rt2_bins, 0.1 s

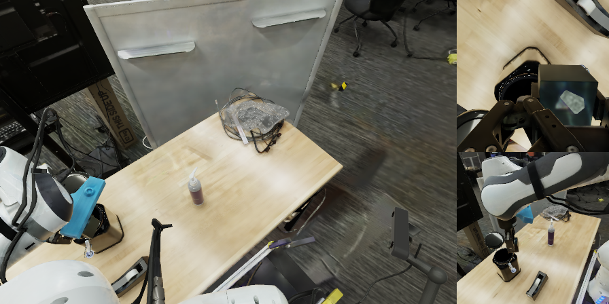R 424 172 256, 0 1 -100, -63 78 0, 51. Camera 7 -6 946, 42 -35 -84, -64 -77 0

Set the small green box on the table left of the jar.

0 130 135 126 128 128 128 223
